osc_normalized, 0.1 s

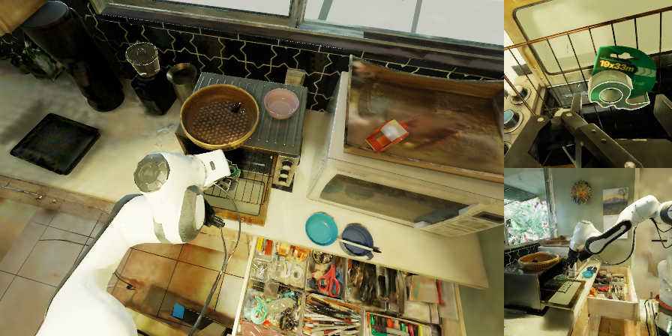R 623 80 222, 45 -7 -89, 13 99 -1, 73. Camera 362 -122 882, 43 16 -89, 34 -94 0

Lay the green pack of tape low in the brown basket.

[0.000, 0.000, 0.000, 0.000, 0.000, 0.000, -0.65]
